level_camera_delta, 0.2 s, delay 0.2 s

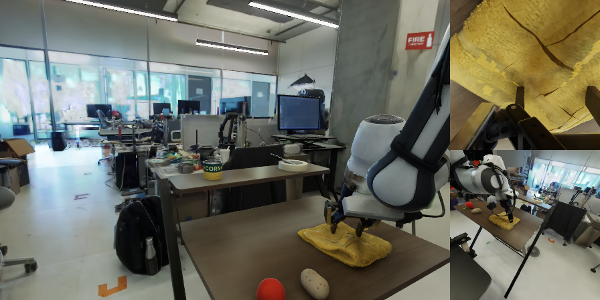R 352 335 601, 4 94 33, -98 -2 18, 64. Camera 355, 0 17 99, 100 -2 0

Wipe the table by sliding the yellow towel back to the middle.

R409510504499498500499
